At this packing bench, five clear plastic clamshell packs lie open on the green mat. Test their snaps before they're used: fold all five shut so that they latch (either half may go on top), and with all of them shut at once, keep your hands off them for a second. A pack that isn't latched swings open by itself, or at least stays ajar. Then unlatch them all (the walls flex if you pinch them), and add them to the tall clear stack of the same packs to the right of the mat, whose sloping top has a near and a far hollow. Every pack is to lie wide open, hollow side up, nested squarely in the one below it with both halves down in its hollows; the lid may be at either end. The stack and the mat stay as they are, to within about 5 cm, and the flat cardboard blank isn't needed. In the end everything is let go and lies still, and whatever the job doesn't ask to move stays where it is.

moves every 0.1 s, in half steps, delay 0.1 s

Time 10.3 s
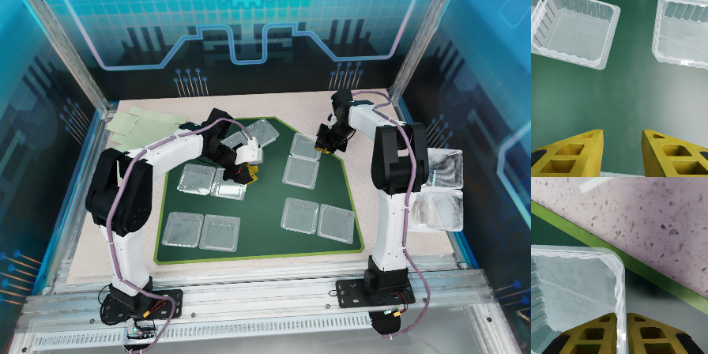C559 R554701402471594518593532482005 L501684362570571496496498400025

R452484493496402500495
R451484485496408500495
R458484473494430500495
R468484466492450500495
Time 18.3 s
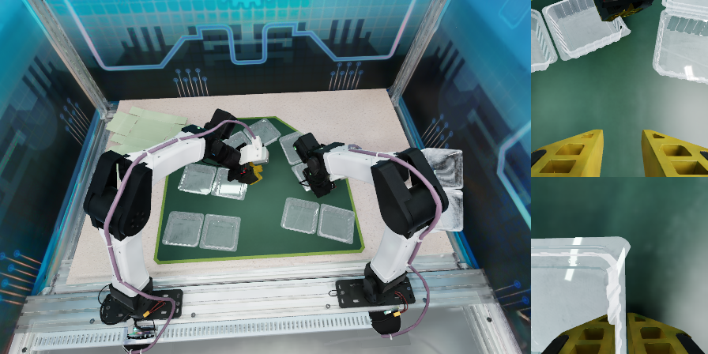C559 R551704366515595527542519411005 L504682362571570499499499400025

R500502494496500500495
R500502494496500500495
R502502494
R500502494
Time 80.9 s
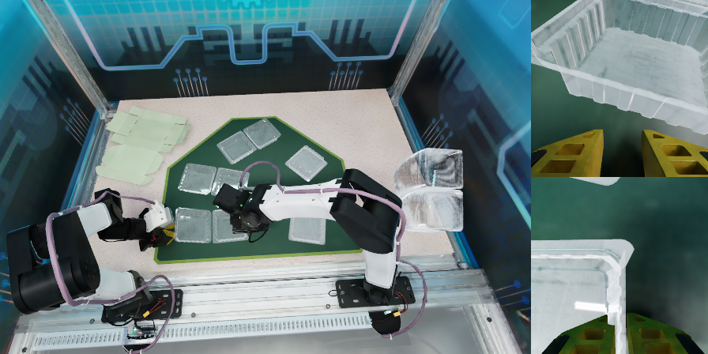C559 R492704333483595524598515511005 L442703326564573524538497408025

R494502496 L541452517504510500500
R488502493 L542418509502514494500
R481502491499500510496 L548394507501518490500
R479502491497500512496 L560388504497522488500
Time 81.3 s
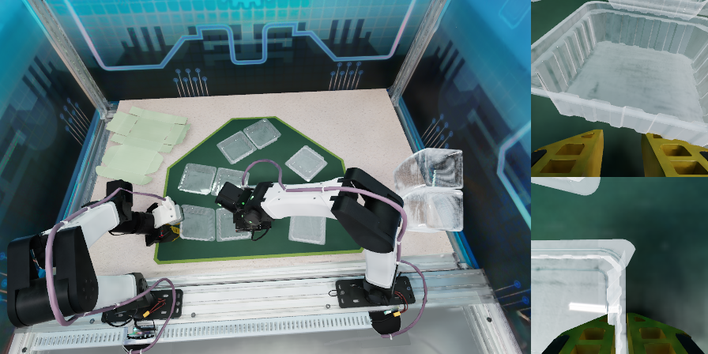C559 R495704334485596524599512511005 L447698328562575522531503405025

R479500491497500518496 L566408496492522492500
R481500491497500524496 L569424492490520495500
R482498493496500528496 L572442494492516498500
R482496493494498532496 L572452502494510500500
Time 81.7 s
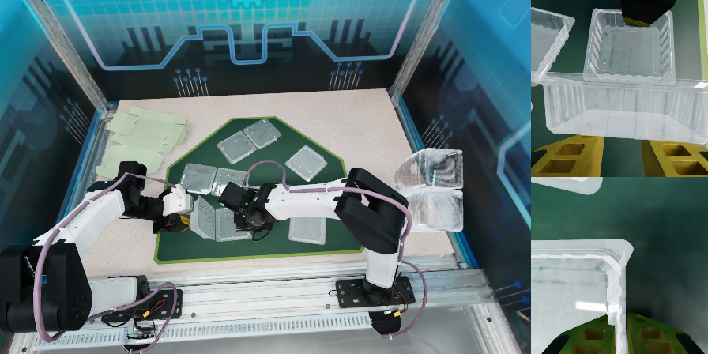C559 R494704334480595524598518511005 L459685329568573511515501401025

R482496493494498526496 L562464508
R482496493497498520496 L551470519502496500500
R481496491497496514496 L530476530506492502500
R485496491497496510496 L516478537512492503500
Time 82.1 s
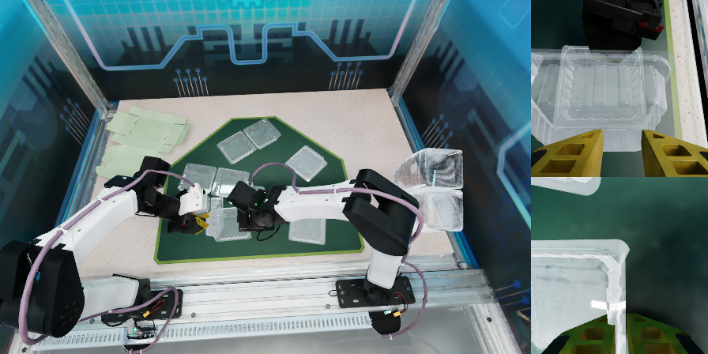C559 R494704334470593523595528510005 L469683325569572501509493401025

R487496491498498506496 L504480538514492503500
R491496491 L500480538516494503500
R492496492 L498480536516496505500
R494496496 L498480534516496505500
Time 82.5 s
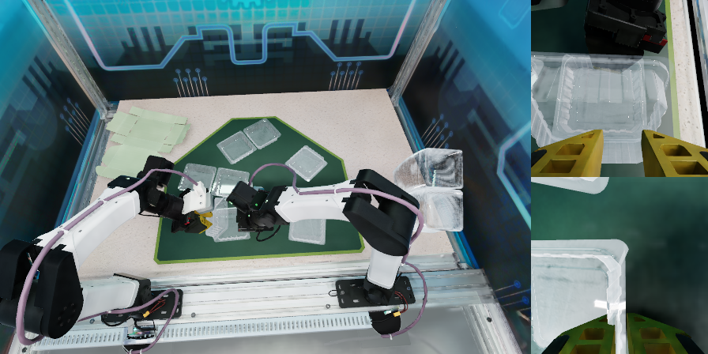C559 R493704333468592523595530511005 L471682325570572502511492401025

R494496496 L498482534516496505500
R496496496 L498484528514498503500
R498496498 L499490518510498503500
R498496498 L497494510506500502500
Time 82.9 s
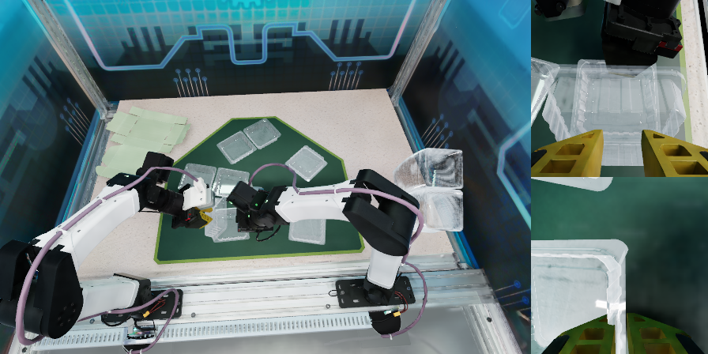C559 R493704333467592522594531511005 L471681329569572506512497401025

R498496498 L498496504
hold
hold
hold
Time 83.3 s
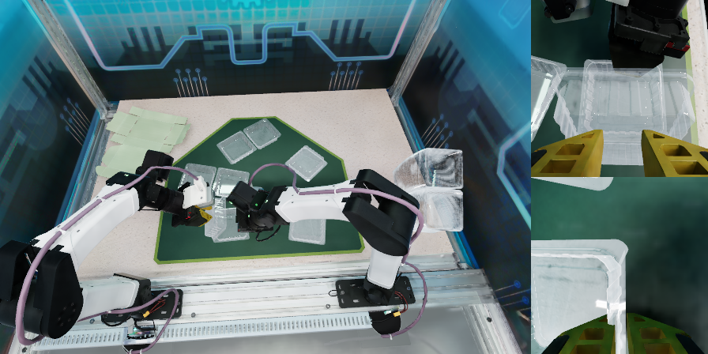C559 R492704333467592522594531511005 L471680330568573508513499401025

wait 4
R498496500500500502528
R498496500500500502528
R498496502502500502519
R506500506
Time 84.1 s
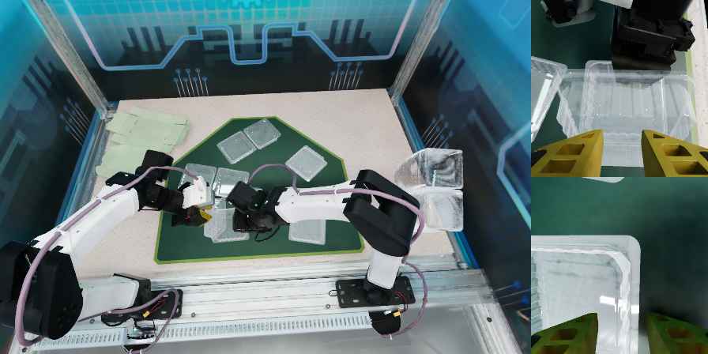C559 R491703332465591520594534512031 L471680330568573508513499401025

R508502506
R506500506
R506494506
R506486504
R506456504
R506426506
R497424510
